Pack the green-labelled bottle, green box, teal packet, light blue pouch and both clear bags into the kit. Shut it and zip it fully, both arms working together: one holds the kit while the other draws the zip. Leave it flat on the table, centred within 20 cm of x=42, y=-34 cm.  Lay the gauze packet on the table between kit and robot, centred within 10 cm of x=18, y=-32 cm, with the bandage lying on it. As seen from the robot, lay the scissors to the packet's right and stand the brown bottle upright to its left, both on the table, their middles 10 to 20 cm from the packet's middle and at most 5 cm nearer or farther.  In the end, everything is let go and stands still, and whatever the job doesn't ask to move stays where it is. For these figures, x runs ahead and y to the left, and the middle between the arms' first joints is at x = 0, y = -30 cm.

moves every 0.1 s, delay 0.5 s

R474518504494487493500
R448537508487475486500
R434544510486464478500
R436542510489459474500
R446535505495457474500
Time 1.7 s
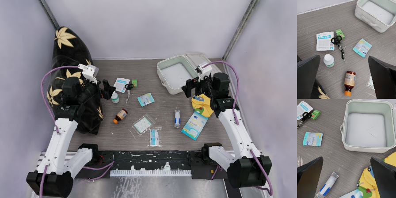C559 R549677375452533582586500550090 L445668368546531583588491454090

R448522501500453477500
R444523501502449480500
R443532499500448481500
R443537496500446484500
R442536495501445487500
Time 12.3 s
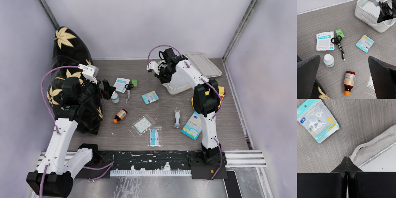C559 R516713403450584520518487598000 L445668368546531583588491454090

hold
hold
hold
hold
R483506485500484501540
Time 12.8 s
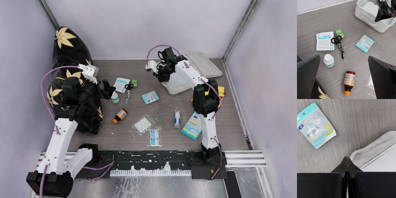C559 R513712405446581522517485597000 L445668368546531583588491454090

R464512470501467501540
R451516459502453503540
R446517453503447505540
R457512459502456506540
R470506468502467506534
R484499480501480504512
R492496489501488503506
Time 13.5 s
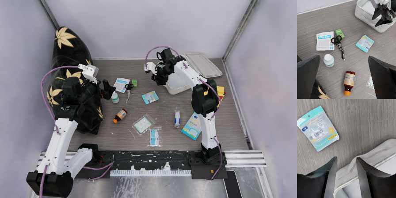C559 R505715400442581512497484599041 L445668368546531583588491454090

R497495493500493501500
R500497494499496500500
R501498494499497500500
R501499493
R501499494
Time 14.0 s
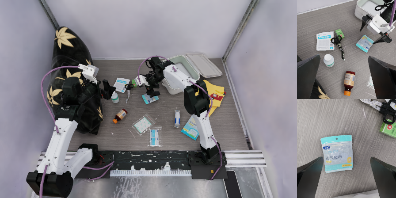C559 R493719390437577490461481590089 L445668368546531583588491454090

R500499495
R500499497
R500499498
hold
hold
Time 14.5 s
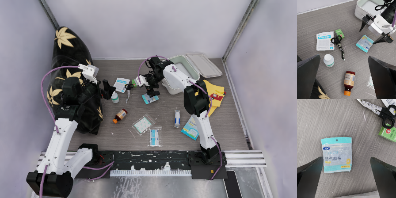C559 R493719390437577488459480589089 L445668368546531583588491454090

hold
R506515501498499498500
R512531501496497496500
R514546501493498494500
R515558502490499493500
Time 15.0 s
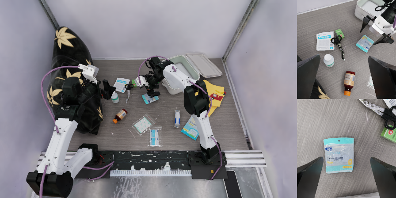C559 R493719389437577487458481589089 L445668368546531583588491454090

R512551502491500494500
R510536504494501496500
R506517506498501498500
R504506508
R504506507
R505507507
R505506506
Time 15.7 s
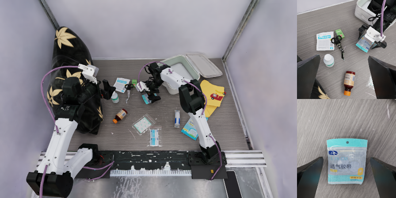C559 R496736387443579476454493588089 L445668368546531583588491454090

R505505507
R505505507
R505505507
R504505505
R504505503
